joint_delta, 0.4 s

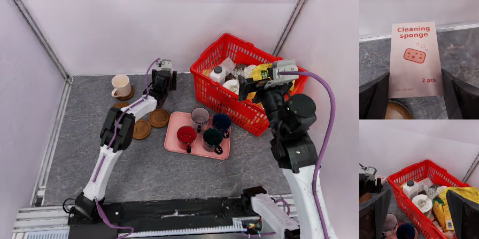R joints 10 49 73 -16 2 -7, 294 -262 481, 98 14 12, 13 -98 12, 84. L joints -29 149 118 8 -22 -7, 631 17 82, 94 -9 -34, -10 -99 -2, 69. Camera -138 -13 967, 51 -3 -86, -5 -100 1

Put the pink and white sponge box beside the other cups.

L526200105586533507495
